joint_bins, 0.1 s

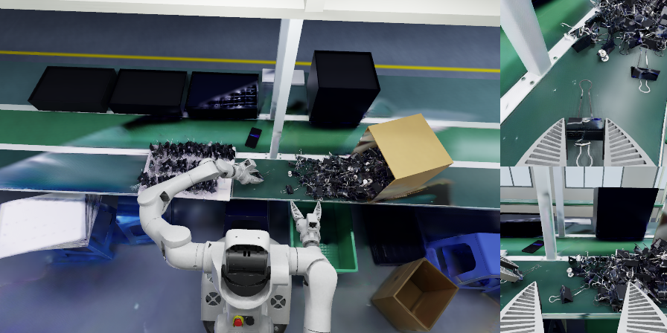R joints -129 4 9 -163 4 -16 6, 332 -266 169, 93 -1 -38, -1 -100 2, 119. L joints -2 47 68 -110 -58 51 -7, 527 -42 47, 30 -57 -76, -89 -46 0, 51. Camera -164 -5 1422, 48 1 -88, 4 -100 1

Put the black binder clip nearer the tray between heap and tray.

128 128 128 128 128 128 128 253 128 128 129 129 129 127 127 22
